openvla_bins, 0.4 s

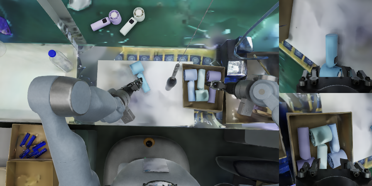R 309 -36 1174, -38 -13 92, -90 -18 -40, 45. L -13 -53 1220, 31 -39 87, -80 39 46, 52. Camera 1285, -1 -14 -99

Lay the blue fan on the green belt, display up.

129 127 118 129 128 128 112 129 128 128 128 128 128 130
